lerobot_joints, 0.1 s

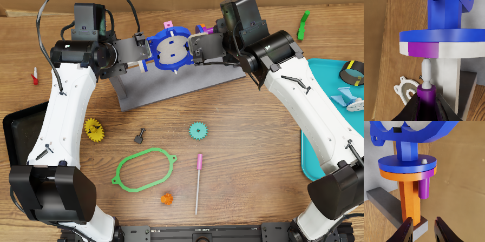R joints 25 105 104 -46 7 -82, 468 -51 278, 68 17 -71, 68 20 71, 21. L joints -3 102 94 -51 4 73, 451 212 227, 52 -11 -85, -84 -22 -49, 14. Camera 30 42 908, 33 2 -94, -2 -100 -2
{"right_j1.pos": 25.2, "right_j2.pos": 105.1, "right_j3.pos": 103.6, "right_j4.pos": -45.7, "right_j5.pos": 7.5, "right_j6.pos": -82.0, "right_grip.pos": 23, "left_j1.pos": -2.9, "left_j2.pos": 101.6, "left_j3.pos": 94.2, "left_j4.pos": -51.0, "left_j5.pos": 3.9, "left_j6.pos": 73.2, "left_grip.pos": 15}

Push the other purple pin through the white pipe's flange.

{"right_j1.pos": 25.2, "right_j2.pos": 105.1, "right_j3.pos": 103.6, "right_j4.pos": -45.7, "right_j5.pos": 7.5, "right_j6.pos": -82.0, "right_grip.pos": 22, "left_j1.pos": -3.3, "left_j2.pos": 101.3, "left_j3.pos": 93.8, "left_j4.pos": -50.6, "left_j5.pos": 4.1, "left_j6.pos": 72.7, "left_grip.pos": 0}
